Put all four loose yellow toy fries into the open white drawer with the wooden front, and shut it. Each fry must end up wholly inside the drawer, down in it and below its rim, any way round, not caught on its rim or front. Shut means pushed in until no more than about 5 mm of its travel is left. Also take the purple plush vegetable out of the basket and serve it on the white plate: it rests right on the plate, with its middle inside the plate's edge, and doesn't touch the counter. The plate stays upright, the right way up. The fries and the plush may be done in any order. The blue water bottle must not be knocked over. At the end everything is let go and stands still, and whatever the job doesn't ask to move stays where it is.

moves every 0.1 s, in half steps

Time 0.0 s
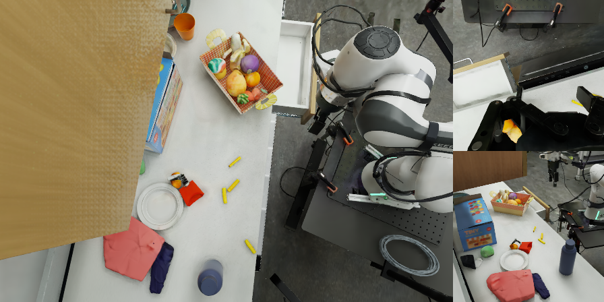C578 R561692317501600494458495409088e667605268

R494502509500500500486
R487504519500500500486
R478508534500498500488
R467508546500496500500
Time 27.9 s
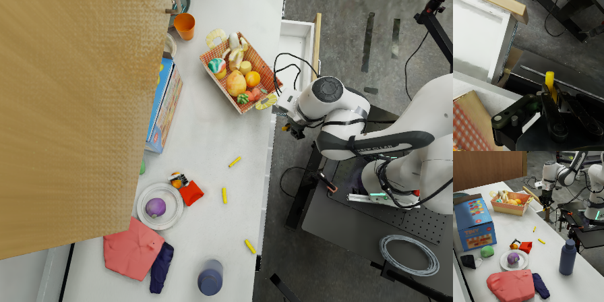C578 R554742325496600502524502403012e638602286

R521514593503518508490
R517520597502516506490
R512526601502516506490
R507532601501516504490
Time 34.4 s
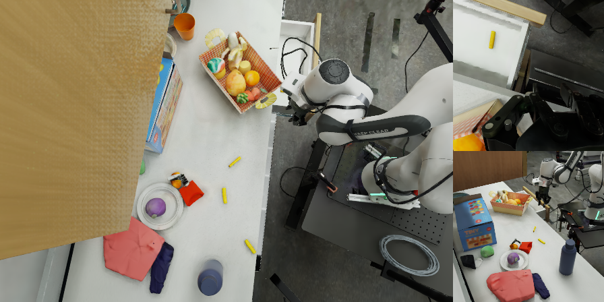C578 R553740334492600503519504402042e638602287

R478454412504482495500
R474458417504482495500
R469460424502482493500
R462460428504482492500
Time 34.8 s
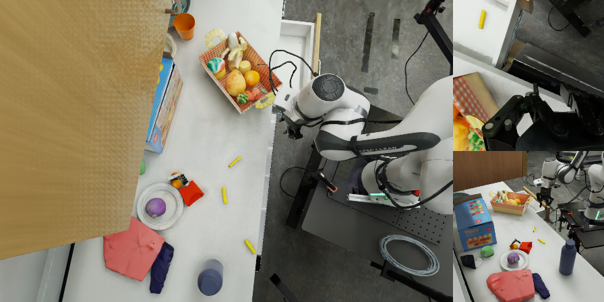C578 R546735321492600502530505405042e640602284

R454462434503484490500
R449464438503484490500
R443468443503484490500
R438474446502484489500
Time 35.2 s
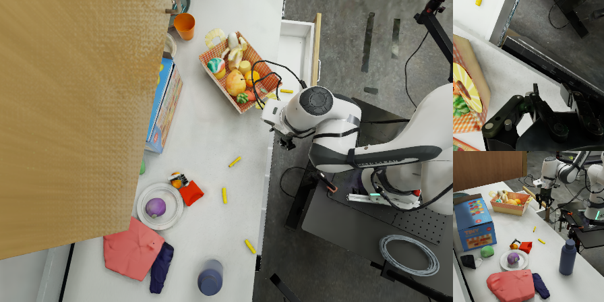C578 R538730312492600503539506408042e639602283

R432482448502484489500
R429486450499482488500
R424492454499482488500
R422494455499482488500
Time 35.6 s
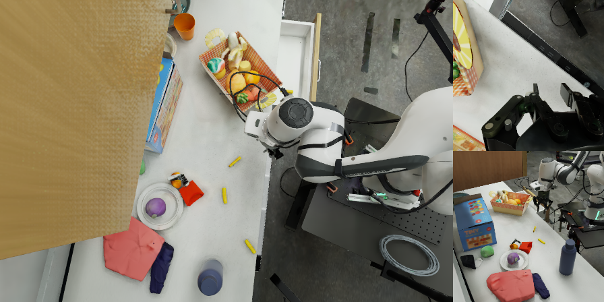C578 R525727303493600502549505413042e631603283

R419496458499480488500
R418498459498480487500
R419508460498480487500
R424516467496482488500
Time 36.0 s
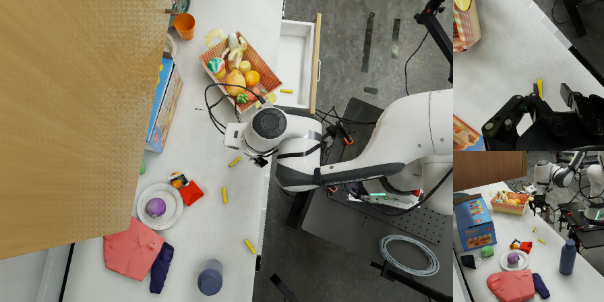C578 R512726296495600501558503418042e620605283

R443518477497486490500
R461528487498490491500
R477530492500492490500
R485530493500494493500
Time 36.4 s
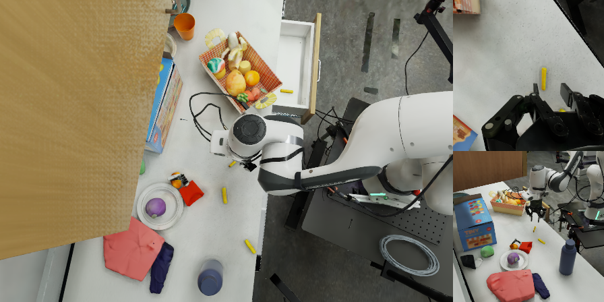C578 R505731294498600500562501422042e611608283

R488526494500496493500
R492520496501498494500
R494516499
R497514500
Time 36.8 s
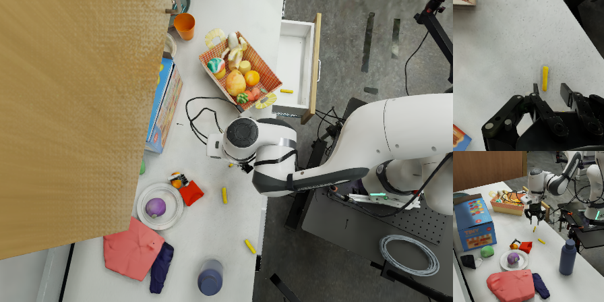C578 R504735293499600499564500423042e607610284

R500514500
R501516502
R501514502
R501510502
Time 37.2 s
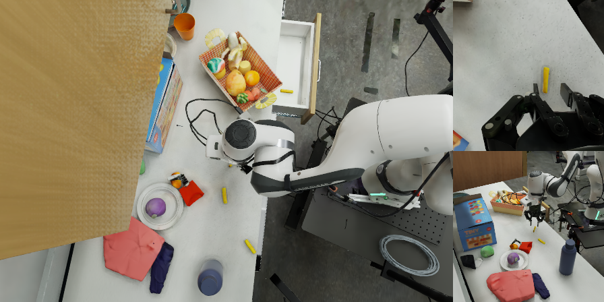C578 R503737293500600499564499423042e606611284

R502504503
hold
R502496503
R502496503
R502496503
R502496503
R502496503
R502496503
R502496503
R504496502
R504496502
R504498502
R504510502
R504522502502498499500
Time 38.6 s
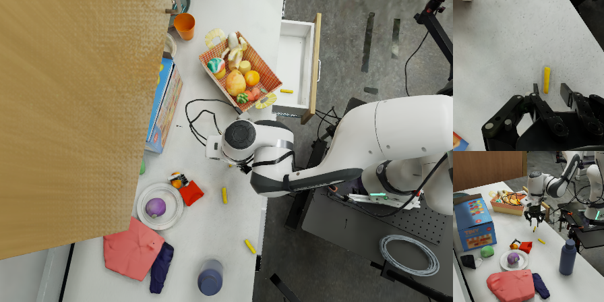C578 R503738293500600500564500423042e605611284

R504530502
R503538500
R503534500
R500534500
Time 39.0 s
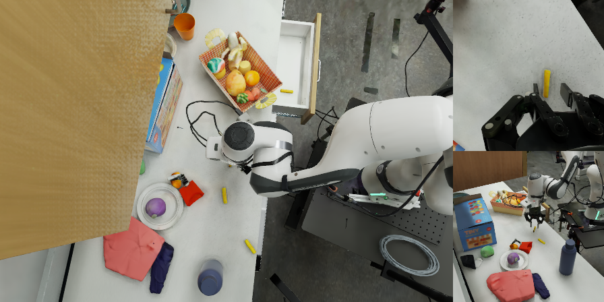C578 R504741293501600500564499423042e604612284

R500532500
R498530501
R498532501
R498528501
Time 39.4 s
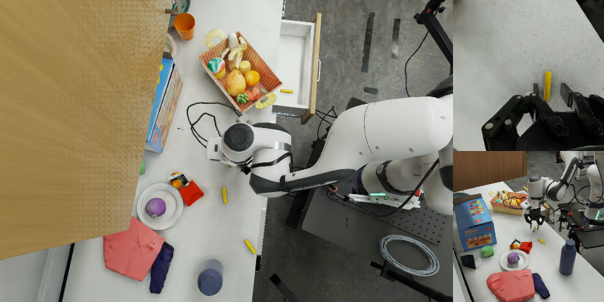C578 R504744293501600500564499423042e602613284

R498522501
R498518501
R498514501
R498512501
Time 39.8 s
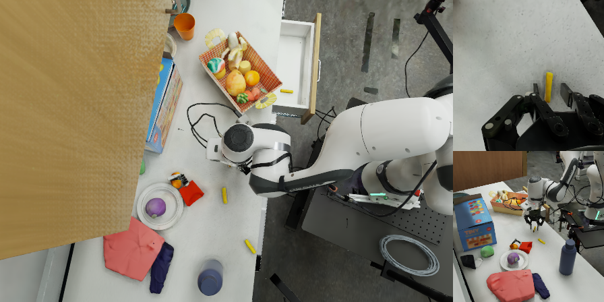C578 R504745293501600500564499423042e601613284

R500510500
R502508499
R502504499
hold
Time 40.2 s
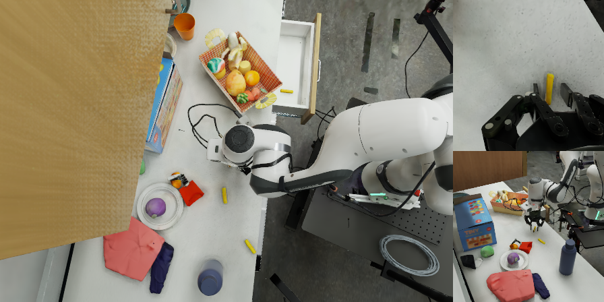C578 R504746293500600500564500424042e601614284

hold
hold
hold
R500498500500500500460
R500498500500500500460
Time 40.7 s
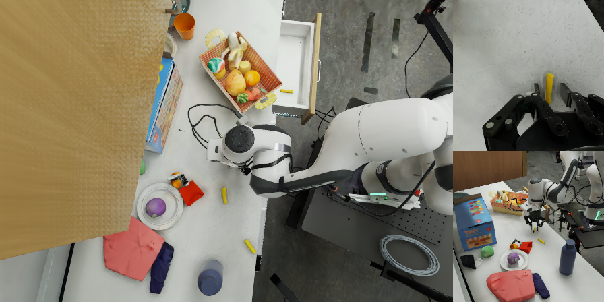C578 R504746293500600500565500424034e601614284

R501498502500500500461
R501498502500500500471
R501500502500500500481
R501500502500500500491
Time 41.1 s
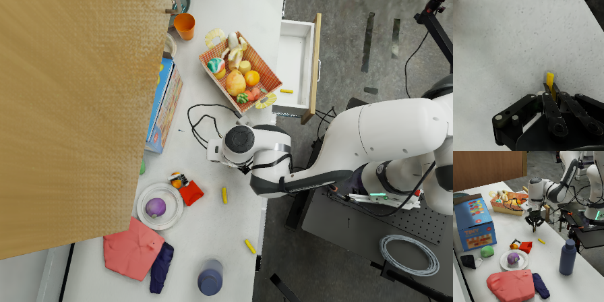C578 R503746293500600500565500424009e601613284

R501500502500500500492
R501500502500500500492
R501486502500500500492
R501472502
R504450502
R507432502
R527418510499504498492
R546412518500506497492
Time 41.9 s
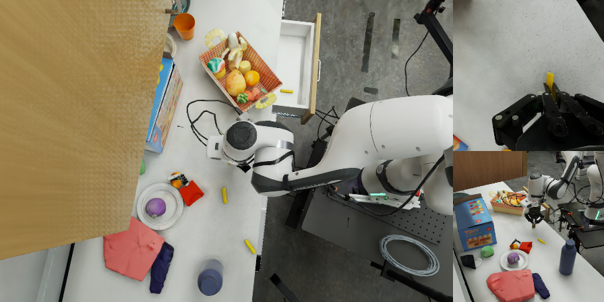C578 R503741294499600500564501423009e604612284

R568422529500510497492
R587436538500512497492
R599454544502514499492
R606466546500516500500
